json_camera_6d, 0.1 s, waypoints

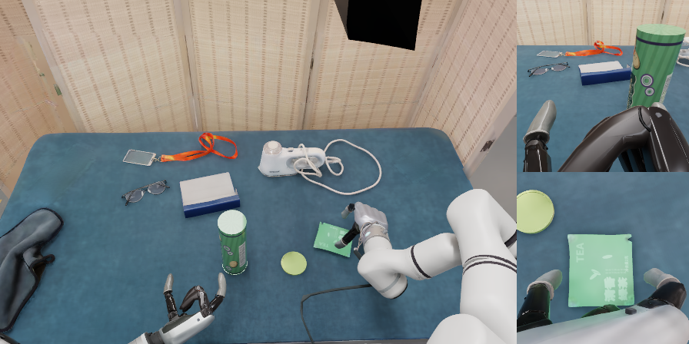R 224 155 1034, -43 50 75, 31 -70 64, 87, tips 13 75 140, 6 150 157, -7 76 90, -25 81 80, -43 81 72. L -136 228 839, -3 -63 77, 100 -2 3, 93, tips 17 69 142, 29 150 151, 30 76 89, 42 82 72, 60 82 66. Camera 937, 2 -65 -76
{"right": {"position": [0.224, 0.155, 1.034], "rotation": [-0.849, -0.509, -0.142, 0.313, -0.701, 0.640], "gripper": 0.087, "thumb": [0.013, 0.075, 0.140], "index": [0.006, 0.150, 0.157], "middle": [-0.007, 0.076, 0.090], "ring": [-0.025, 0.081, 0.080], "little": [-0.043, 0.081, 0.072]}, "left": {"position": [-0.136, 0.228, 0.839], "rotation": [0.006, -0.774, -0.634, 0.999, -0.017, 0.029], "gripper": 0.093, "thumb": [0.017, 0.069, 0.142], "index": [0.029, 0.150, 0.151], "middle": [0.030, 0.076, 0.089], "ring": [0.042, 0.082, 0.072], "little": [0.060, 0.082, 0.066]}}

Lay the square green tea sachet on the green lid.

{"right": {"position": [0.225, 0.162, 1.039], "rotation": [-0.844, -0.519, -0.134, 0.324, -0.693, 0.644], "gripper": 0.098, "thumb": [0.013, 0.074, 0.140], "index": [0.006, 0.151, 0.157], "middle": [-0.007, 0.076, 0.089], "ring": [-0.025, 0.081, 0.080], "little": [-0.043, 0.081, 0.072]}, "left": {"position": [-0.137, 0.228, 0.839], "rotation": [0.005, -0.775, -0.632, 0.999, -0.017, 0.028], "gripper": 0.098, "thumb": [0.017, 0.069, 0.142], "index": [0.029, 0.150, 0.151], "middle": [0.030, 0.076, 0.089], "ring": [0.042, 0.082, 0.072], "little": [0.060, 0.082, 0.066]}}
